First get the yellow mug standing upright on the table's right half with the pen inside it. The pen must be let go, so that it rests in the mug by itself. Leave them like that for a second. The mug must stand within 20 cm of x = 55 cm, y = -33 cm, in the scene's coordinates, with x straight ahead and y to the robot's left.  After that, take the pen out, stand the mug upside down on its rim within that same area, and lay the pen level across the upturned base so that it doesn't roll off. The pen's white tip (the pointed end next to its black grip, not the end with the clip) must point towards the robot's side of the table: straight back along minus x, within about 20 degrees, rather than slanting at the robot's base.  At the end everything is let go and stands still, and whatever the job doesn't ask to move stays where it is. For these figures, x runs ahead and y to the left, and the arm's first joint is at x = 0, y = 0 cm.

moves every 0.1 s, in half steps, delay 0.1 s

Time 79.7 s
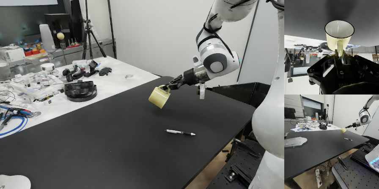C528 R525605462419550530465500406017e565484363

R503514496504502511490
R503514496503502505490
R503514496
R503512496
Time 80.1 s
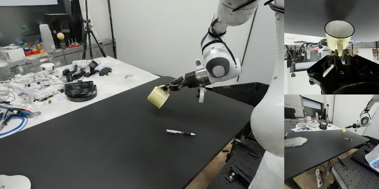C528 R525605462416544532464499407017e566486366

R505514497
R507514495
R507512495
R505508495
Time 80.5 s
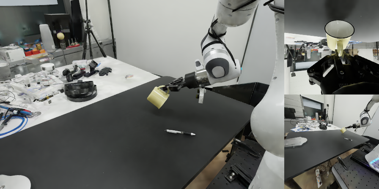C528 R525606462416544532464500407017e566486366

R503502496
R501498496
R501496496
R501496496
R505502495
R509508493
R524516488
